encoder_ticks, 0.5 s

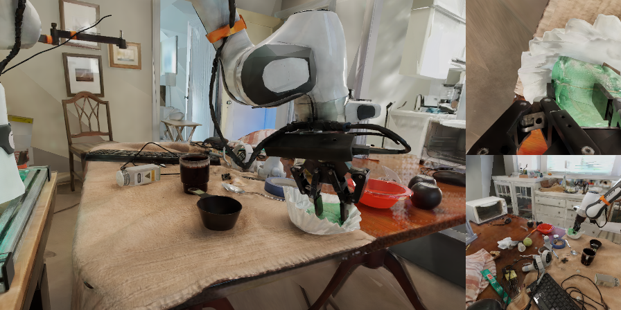R joints -55 39 24 -112 -24 161 -37, 594 -321 37, 25 -6 -97, -35 93 -14, 46. Camera 199 -655 243, 46 86 -22, 89 -45 6
1428,2489,2323,776,1773,3882,1624,46

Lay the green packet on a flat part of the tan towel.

1447,2501,2303,786,1757,3904,1631,46
